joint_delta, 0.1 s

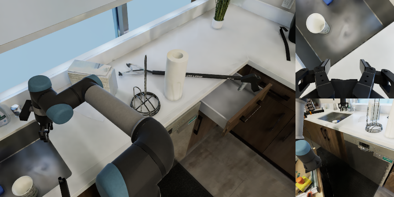R joints -151 -56 65 -102 -78 -48, 556 519 287, -6 21 -98, 97 -20 -10, 60. Camera -66 244 1128, 63 -18 -76, -28 -96 0

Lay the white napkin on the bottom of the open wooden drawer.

R493508458548417629489
